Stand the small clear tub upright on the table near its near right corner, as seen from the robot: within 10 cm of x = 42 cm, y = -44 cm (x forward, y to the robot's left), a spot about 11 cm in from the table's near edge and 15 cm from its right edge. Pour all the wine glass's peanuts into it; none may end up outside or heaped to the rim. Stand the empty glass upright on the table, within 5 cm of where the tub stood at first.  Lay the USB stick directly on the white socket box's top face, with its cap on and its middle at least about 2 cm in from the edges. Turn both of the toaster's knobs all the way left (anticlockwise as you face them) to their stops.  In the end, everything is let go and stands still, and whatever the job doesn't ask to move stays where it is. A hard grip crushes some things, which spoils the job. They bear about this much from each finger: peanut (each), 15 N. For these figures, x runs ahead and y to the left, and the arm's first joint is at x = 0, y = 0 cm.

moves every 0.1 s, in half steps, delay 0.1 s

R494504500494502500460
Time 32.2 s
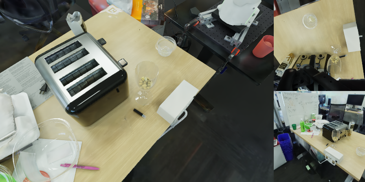C563 R573549354470595506546519413087e664482447

R488510500490506498460
R468524501474514493460
R454536500460522491465
R434554504443536484475
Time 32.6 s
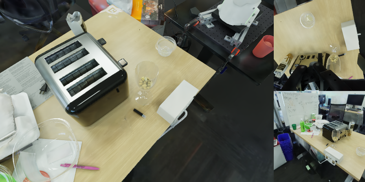C563 R570552353473596498543511410055e663482448

R420568509431546479485
R413584515427558473494
R413594517425562467500
R417604517429566463500
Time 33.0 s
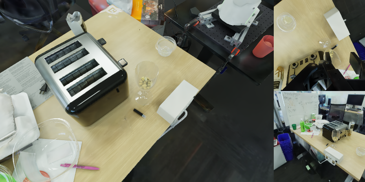C563 R557563354481593469518472406039e658480449

R421612517435566460500
R433616516444566456500
R441620516452564454500
R453616522462566453500
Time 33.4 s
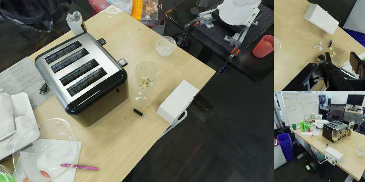C563 R547579357485582445476443421039e644476450

R461612529470570451500
R473606537478574449500e389478458
R480598543482578447500e410482447
R484590549486582445500
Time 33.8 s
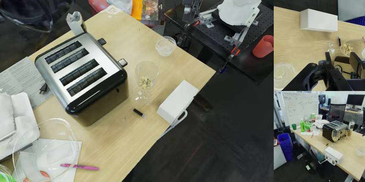C563 R545596363485577438435445448039e627472447

R486586554488586446500
R494582558490588446500
R500580562490592444500
R506576564492594444500
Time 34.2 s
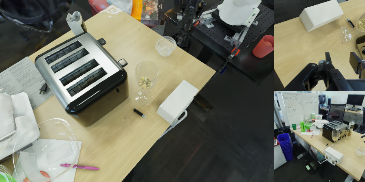C563 R547609372480577440407466488039e619471440

R510572562490596446500
R512562554492586454500
R514554547491576460500
R511540532493556470500
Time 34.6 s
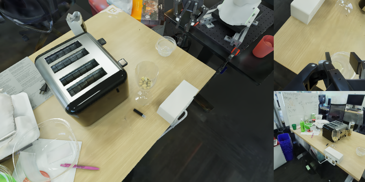C563 R549618381474581447406490532039e615470433

R507530520493540478500
R504516508495524486500
R500508500494516492500
R498504494494510496500
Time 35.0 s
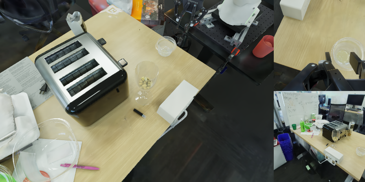C563 R551622385473583451411498545039e613470429

R498502492494506498500
R498500492496504498500
R498500494
R498500494
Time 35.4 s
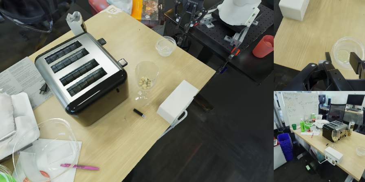C563 R551622385473582450412499547039e613470429

R498500496
R496500498
hold
hold
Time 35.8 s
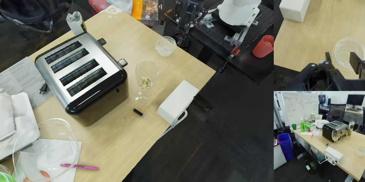C563 R551622384473582450412500548039e613470429

hold
R496498500
hold
hold
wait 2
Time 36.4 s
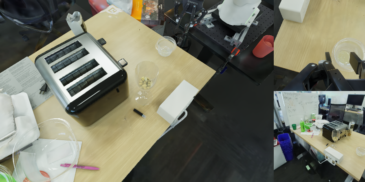C563 R550622384473582450412500548039e612470427

hold
R498506496
R494510492
R489526480
R483542471
R481566473
R483586479
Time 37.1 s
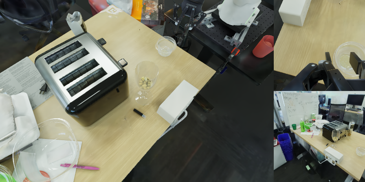C563 R549625379472580447413502549039e609471418

R486592491508498502500
R490592500510496502500
R494574506508496502500
R494556506508496502500
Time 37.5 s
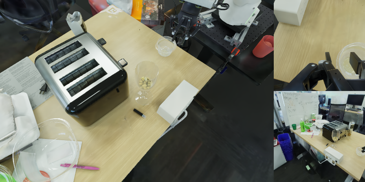C563 R547636377473581448413502549039e603475400

R496534506506496502500
R498518504
R500508500
hold
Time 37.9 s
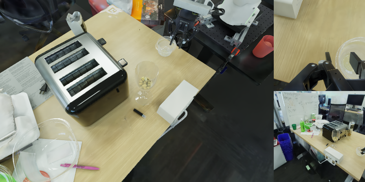C563 R546640378473583450413501549039e600479392

hold
R504500498
hold
hold
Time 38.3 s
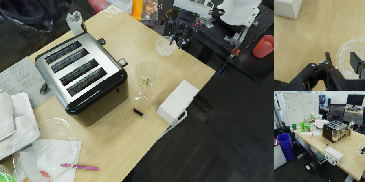C563 R547640378473582450412500548039e600479391

hold
hold
hold
hold
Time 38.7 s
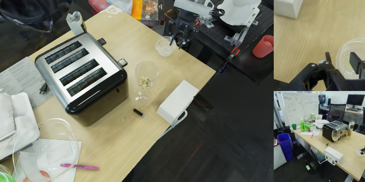C563 R547640378473582450412500548039e600479391

hold
hold
hold
hold
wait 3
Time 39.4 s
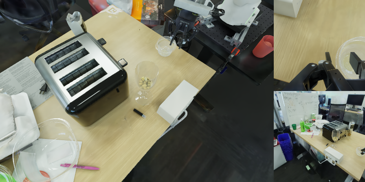C563 R547640378473582450412500548039e600479391

R500498498498500500460
R500498498498500500460
R500498498498500500464
R500498500500500500473
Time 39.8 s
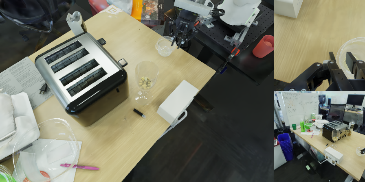C563 R547640378473582450412500548017e600479391

R500500500500500500483
R500500500500500500493
hold
hold
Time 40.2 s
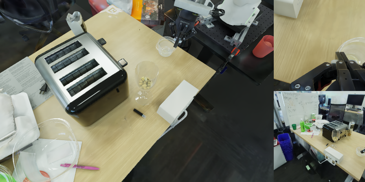C563 R547640378473582450412500548003e600479392

R500500500
R500500500
R500500500
R500500500
R500500500
R500494500
R500490500
R500474500
R500460502
R500448504
R500438502
R502444500
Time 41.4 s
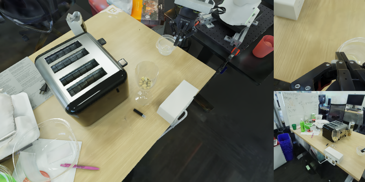C563 R546636378472582450412499547003e602476398

R504454500
R506470500
R506482502
R506492504
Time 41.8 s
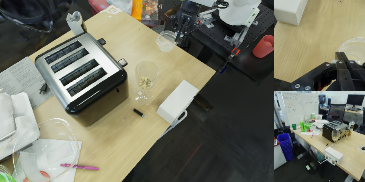C563 R546631377472581449412499547003e605473406

R504496504
R502496506
R502496506
R500496504
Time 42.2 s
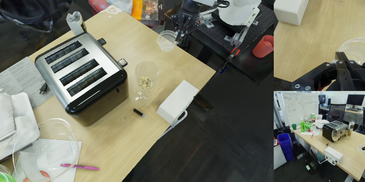C563 R547630378472581449412499547003e605473407

hold
hold
R502500496
R502502496
